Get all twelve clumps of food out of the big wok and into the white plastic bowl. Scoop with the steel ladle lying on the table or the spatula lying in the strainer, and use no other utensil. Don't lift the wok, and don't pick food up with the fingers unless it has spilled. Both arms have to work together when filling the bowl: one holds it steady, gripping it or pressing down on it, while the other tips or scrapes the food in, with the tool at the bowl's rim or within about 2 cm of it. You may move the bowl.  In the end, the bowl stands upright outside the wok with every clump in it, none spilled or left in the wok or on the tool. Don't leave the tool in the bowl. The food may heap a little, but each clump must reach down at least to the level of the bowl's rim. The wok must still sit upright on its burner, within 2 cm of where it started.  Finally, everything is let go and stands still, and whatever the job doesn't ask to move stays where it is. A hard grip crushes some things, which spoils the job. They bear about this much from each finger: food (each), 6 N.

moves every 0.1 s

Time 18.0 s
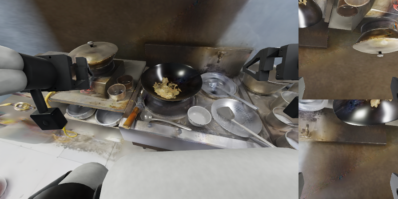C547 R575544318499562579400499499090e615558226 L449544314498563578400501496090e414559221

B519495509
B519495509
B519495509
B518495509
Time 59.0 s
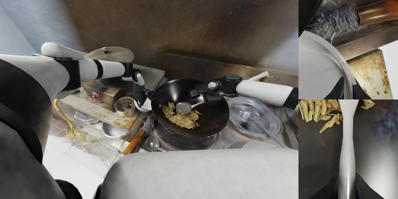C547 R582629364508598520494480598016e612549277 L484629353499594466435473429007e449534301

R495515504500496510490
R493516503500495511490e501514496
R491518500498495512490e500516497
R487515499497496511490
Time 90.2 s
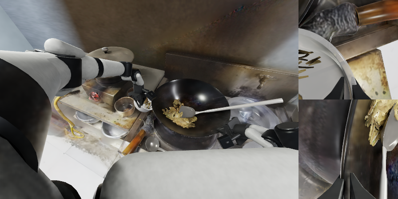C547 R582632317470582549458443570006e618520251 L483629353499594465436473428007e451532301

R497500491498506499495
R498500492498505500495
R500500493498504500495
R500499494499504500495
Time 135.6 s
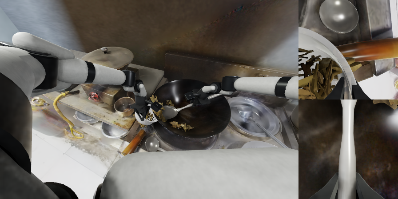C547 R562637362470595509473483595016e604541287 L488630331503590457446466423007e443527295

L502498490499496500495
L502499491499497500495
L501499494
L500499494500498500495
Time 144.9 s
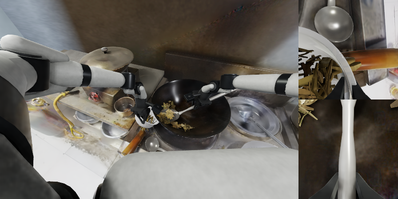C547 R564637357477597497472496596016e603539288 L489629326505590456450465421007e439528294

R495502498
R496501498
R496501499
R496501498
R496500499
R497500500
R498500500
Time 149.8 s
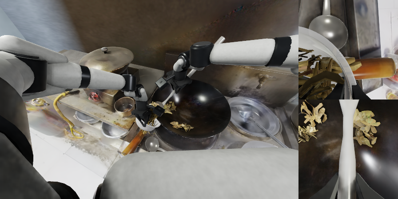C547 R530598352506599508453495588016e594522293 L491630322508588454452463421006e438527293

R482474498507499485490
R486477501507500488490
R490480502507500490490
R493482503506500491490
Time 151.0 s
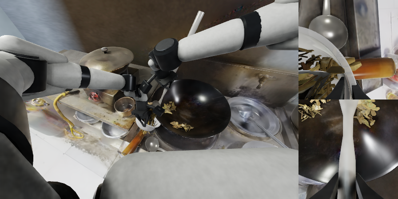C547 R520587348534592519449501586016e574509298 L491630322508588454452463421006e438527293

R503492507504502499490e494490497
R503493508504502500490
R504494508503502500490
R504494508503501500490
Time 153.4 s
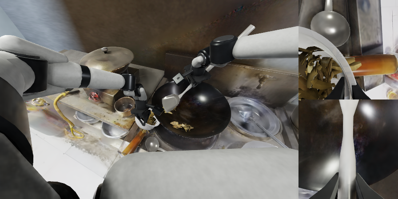C547 R554594357513597521462485591015e600512282 L490630324507589455452464420006e439528293

R521517496500505503490e513512492 L499499510501503500495
R523519498501505504490e515514491 L497499515502504500495
R530523498502507505490 L496500519503504501495
R521519496500505503490 L498500510
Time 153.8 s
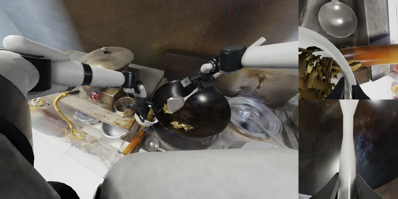C547 R563601357510597522470481594015e605516279 L489629329505591458449466421006e440528294

R520517498500505503490 L499500511501503500495
R522518499502506504490 L497500514502504500495
R526523498502507505490 L495500519503504501495
R521518495499505503490 L497500511
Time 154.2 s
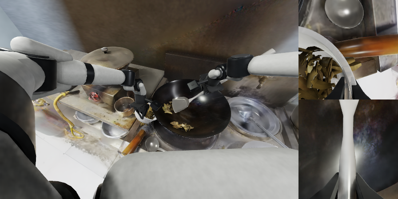C547 R573608358508597524479478595015e607519277 L487630335503592460446468422006e442529295

R518517497500504503490 L499500511501503500495
R519518500502505505490 L498500514502504500495
R526523499502507505490 L496500519503504501495
R530530495500508505490 L495500519502504501495e502509504
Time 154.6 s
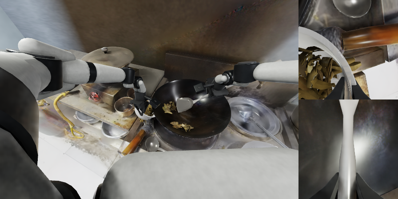C547 R581615359505596527488474596015e610523275 L486630341500593463442470424006e443531297

R525530497501508505490e509519496 L496500520503505501495e503510504
R517525499501506504490e507518497 L496501516502504501495
R509531496500503503490 L496502515502504501495
R502535498500502502490 L497501520503505501495
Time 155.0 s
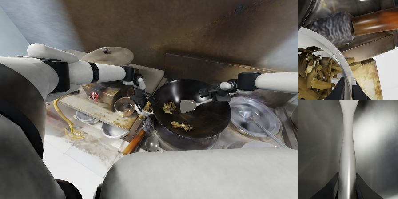C547 R589625360503596529498471596015e612529275 L484630348497594467438473426006e445533298

R497529501500502500490 L497500518502504501495
R486521502499500499490 L498500511501503500495
R484514502500498501490 L499500504
R486511501501498503490
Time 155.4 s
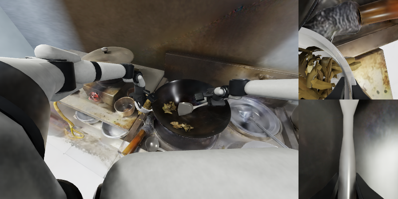C547 R585632361503596529498471596015e610535278 L484630352497595469436474428006e446534300

R490512501501497506490
R491515501500496509490
R489515501499496511490
R486515500498496511490
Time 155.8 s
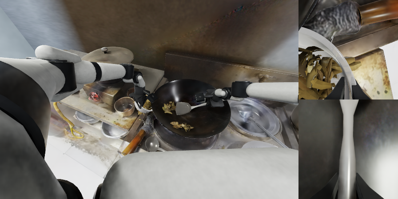C547 R584636362492595530497469595016e611538278 L484630352496595469436474428006e446535300

R483511501497496509490
R481507500497497508490
R482504498497497506490e500509501
R483503496497497504490
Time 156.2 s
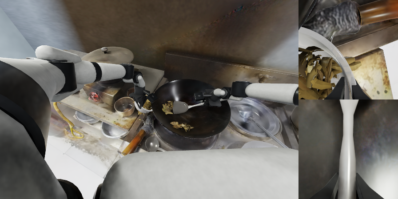C547 R581637364484594529498470595016e610541279 L484630352496595469436474428006e447535300

R484502495497497503490
R484502495497498502490
R483501496497498503490
R482501496497497503490
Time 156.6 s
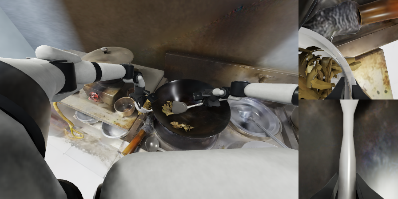C547 R580638364484595528498471596016e610541279 L483630352496595469436474428006e447535300

R481501496497497503490
R481501496497497503490
R483501495497497503490
R484501495497498502490 Le504496501
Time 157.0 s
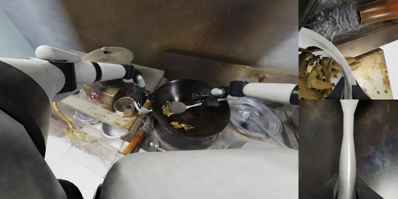C547 R578638364483595527497473596016e610541280 L483630352496595469436474428006e447535300

R486501495498498502490 Le504496501
R486501496498498503490
R487501496498498503490 L502499501
R487502495498497502490 L502499501
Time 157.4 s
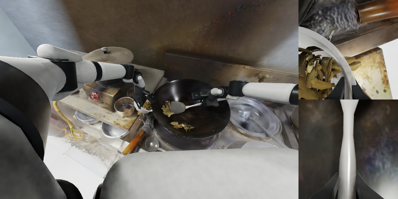C547 R577637364483595526498473596016e610541280 L483630352495595469436473428006e447534300

R489501496499497502490
R491500498
R493500498
R497500499
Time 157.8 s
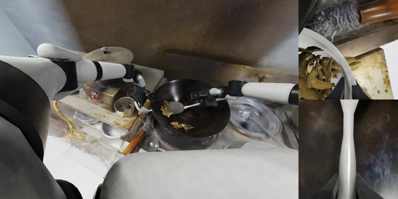C547 R574637363481595525496474596015e610542280 L484630352496595469436474428006e448534300

hold
hold
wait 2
R501500496499502499490
R501500492498503499490
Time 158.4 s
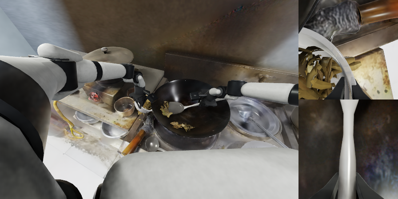C547 R574637363481595525496474597015e610541280 L483630352496595469436474428006e448534300

R501501487496503500490
R501501485494503500490
R498500488495502500490
R494500491496501501490
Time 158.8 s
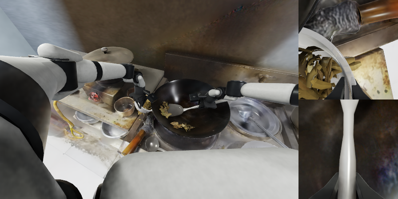C547 R572637358481596520499480598016e610541280 L483630352496595469436474428006e448534300

R491499496498502502490
R492498499500503503490
R490498501501503504490
R492499502501503504490
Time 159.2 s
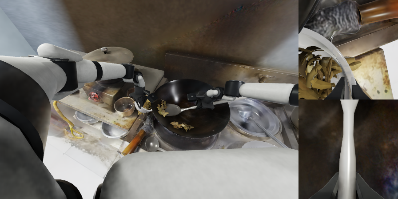C547 R568637357477596518501482598015e610541280 L483630352496595469436474428006e448534300

R495501503502503504490
R495501503502503504490
R495501502502502504490
R496501502502501504490
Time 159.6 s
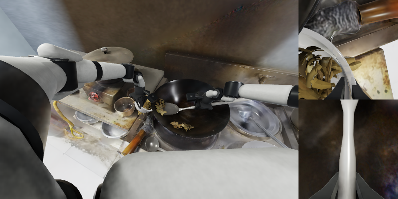C547 R565638357472594519504481598015e610542280 L483630352496595469436474428006e448534300

R497501502502501503490
R501501502
R503500503
R503500503
R503500503
R503500503
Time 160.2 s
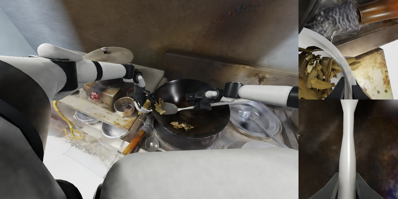C547 R564638357470593520504481598015e610543280 L483630352496595469436474428006e448534300

R503500503
R503500502
R503499502
R503499501
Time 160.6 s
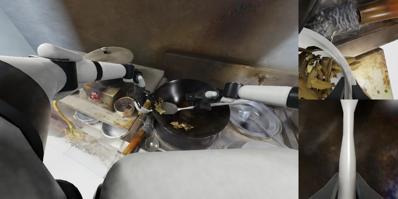C547 R564638357470593521505480598015e610543280 L483630352496595469436474428006e448534300

R503499501
R503499501
R502499501
R501499501
R501499501
R501499500
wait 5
R498498500500501501490 L499499499
R496498501 L499499498499499501495
R490496502501500503490 L498499497
R484494503501499505490 L498499496
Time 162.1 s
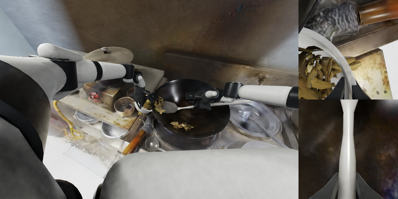C547 R563637358469593522508480598015e610543280 L484630352496595468436473428006e448534300

R479493503502499507490 L499498497
R476493502502498508490 L499498498
R478491501501498507490 L498499500
R479490501501499505490 L498499499
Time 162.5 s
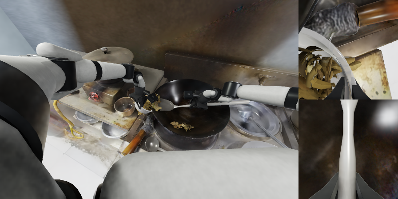C547 R558636359462590523509479597015e610544280 L484630351496595468436473428006e447534300

R480489501502499505490
R480489501502498506490
R481489502502498505490
R484490502502498504490
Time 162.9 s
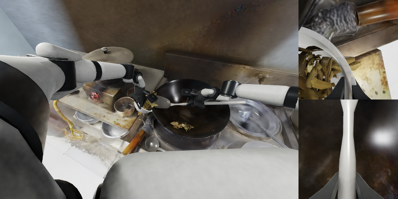C547 R552632359457587524510478597015e610544280 L483630351496595468436473428006e447533300

R485490503501497503490
R485489506502496503490
R484494506503495504490e499509501
R486499506504495504490
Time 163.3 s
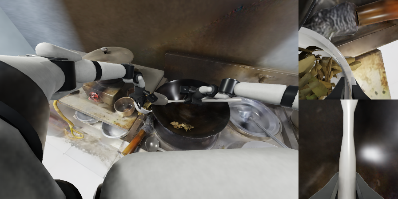C547 R548629362453584527509474596015e610545281 L483630351496595468436473428006e447533300

R490509499502496504490
R492518494501498506490
R498514496501498507490
R500507499501498508490
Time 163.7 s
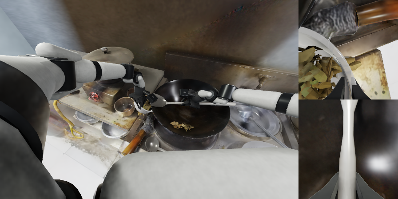C547 R545633362444578528508472596015e610551280 L483630351496595468436473428006e447533300

R499503498501497509490
R498501498501496511490
R497503495500496510490
R498504494499497507490
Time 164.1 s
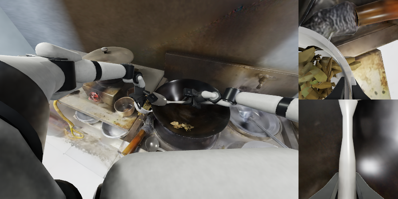C547 R546632364434570529509469595015e610553279 L483630351496595468436473428006e447533300

R495496494498498501490
R494491492496498496490
R494480492495498489490
R495466497496499484490
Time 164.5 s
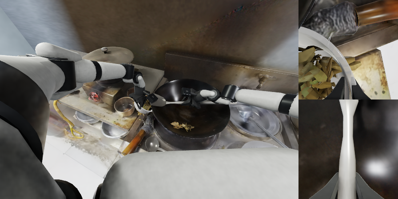C547 R545629361441577525507474596015e610549279 L483630351496595468436473428006e447533300

R494458502497498481490e500472505
R491460503496497481490e496478509
R488463504495497481490
R485463505496496482490
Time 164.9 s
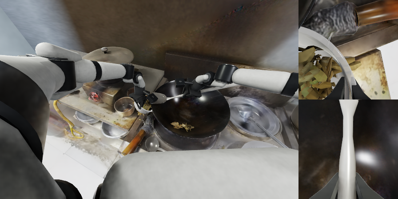C547 R544616362465592519500479598015e608540284 L483630351496595468436473428006e447533300

R478462505497495482490
R478462506497495481490
R476464507497496481490
R476465507498497481490
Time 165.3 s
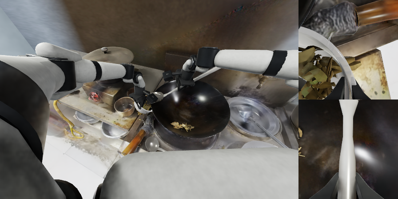C547 R536603364490599514491485598015e597531293 L483630351496595468436473428006e447533300

R475467506498498481490
R473468504498498480490
R472471504498498481490e453477521
R475474503499498484490e456478515
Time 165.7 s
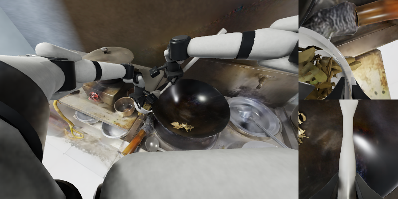C547 R527593365516598511486491599015e580523301 L483630351496595468436473428006e447533300

R481480502499499488490
R487483501499500489490
R491485501499500490490 Le504496501
R493486502500500491490 Le504496501
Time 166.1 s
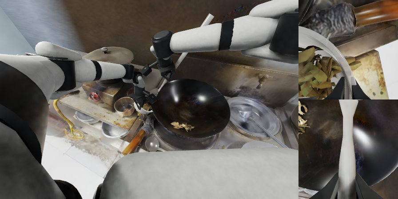C547 R522588366529595510484494599015e568517304 L483630350495594467437472428006e447533300

R493489500500500493490e475482498 L500499503
R495491500500500494490e477482497 L501499503
R495489503501499495490 L501500502
R494489503501499496490
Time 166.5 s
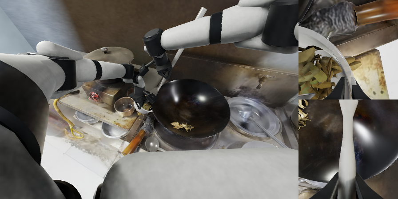C547 R520586366536593511484495599015e560512303 L483630351495595468437472428006e448533300

R496492500500500495490
R498493499499500494490e480488496
R499494500499500496490e485489496
R498495502
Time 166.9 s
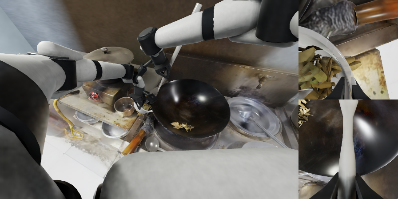C547 R520584365540591509485497599015e555509302 L482630351495595468437472428006e448533300

R499497501
R500497501
R500498501
R500498501
R500498500
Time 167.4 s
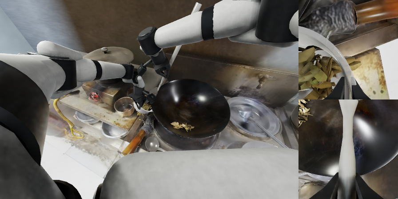C547 R519584366540591509485497599015e555509302 L482630351495595468437472428006e448533300

hold
hold
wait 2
R508500498501499503490
R517500497502498505490
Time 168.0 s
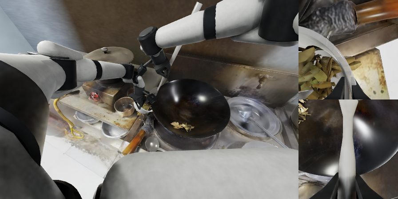C547 R520584365539591512482495598015e558509301 L483630351495595468437472428006e448533300

R530502496502498508490
R540503497502499510490
R544503498502500511490 L498499500
R543509497498499508490
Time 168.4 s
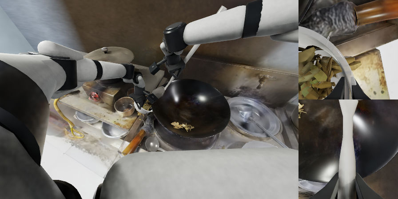C547 R533584364527595515478491597015e575508297 L483630351495595468436472428006e448533300

R540511499496497506490
R539512500495496505490
R538513501494496504490 L500499501
R538514503493496502490 L501499502
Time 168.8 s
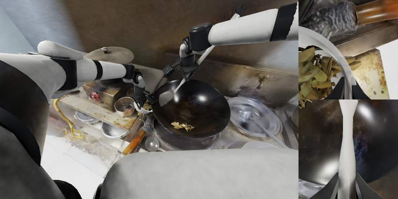C547 R546589365521597509470497595015e586509292 L483630351495595468436472428006e448533300

R537515503492496501490 L501499503501500500495
R538516501492496500490 L500499503
R537518501491495501490 L500500503501501501495
R536518500491495501490e513516499 L500500504
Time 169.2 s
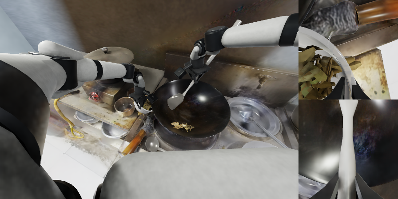C547 R559595367520598501460507592015e590513291 L483630351495595469436473428006e448533300

R537518500491496500490 L500499503
R537521498490496500490
R535522498491496500490
R534521498491495500490
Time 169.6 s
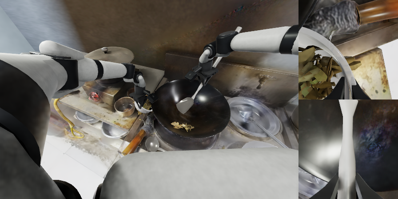C547 R572602368521598492453517586015e593519293 L483630352495595469436473428006e449533300

R533521498490494501490
R532522498491496500490
R528525495491495500490
R525527494491494501490
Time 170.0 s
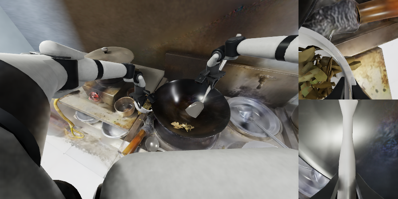C547 R584609369522596485446525581015e592525295 L483630352495595469436473428006e449533300

R521524494492496501490
R515524491495499500490
R506523490497499500490
R503521491
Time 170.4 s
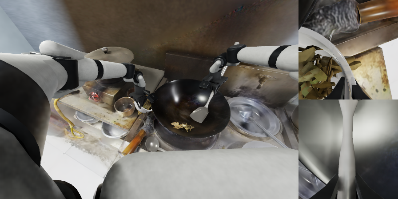C547 R590618367523595479443531576015e591531298 L483630352495595469436473428006e449533300

R503514494
R501512495500500499490
R500511495
R499511495501500499490
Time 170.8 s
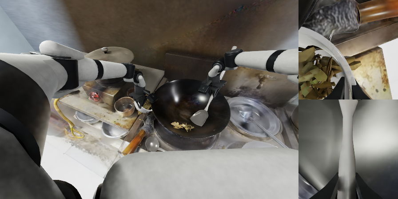C547 R590622365525595479443531576015e591532297 L483630352495595469436473428006e449533300

R500507497
R499506496501501501490
R500506496501503501490
R499507496501503501490
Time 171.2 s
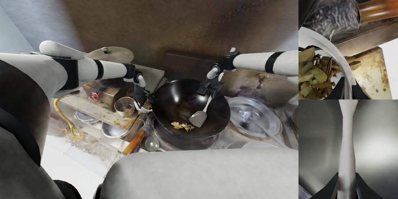C547 R589624365525595481443530576015e592533297 L483630352495595469436473428006e449533300

R498507496501504502490
R498506495501504504490
R501505495500503503490
R503504496
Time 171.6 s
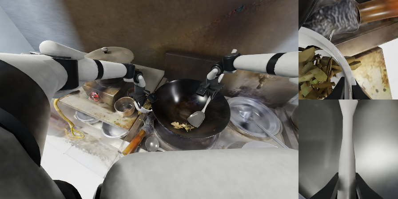C547 R588625364522596481444528578015e593533296 L483630352495595469436473428006e449533300

R502503497
R501503497
R501503497
R501503497
R502503497
R501502498
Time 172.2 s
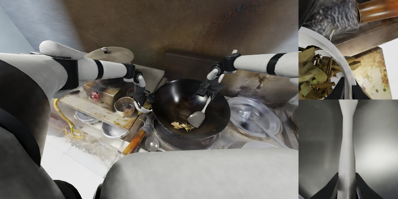C547 R588625364521596481444528578015e593533296 L483630352495595469436473428006e449533300

R501502498
R501501499
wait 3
R498503498501501501490
R497504497501503503490
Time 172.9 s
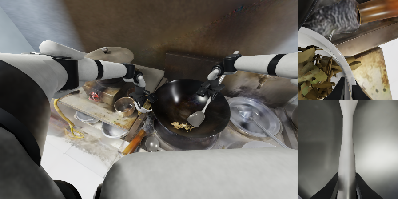C547 R589626364520596481446527580015e594533296 L483630352495595469436473428006e449533300

R494509495502505506490
R491511494503506509490
R490512494503506509490
R490509494502505508490
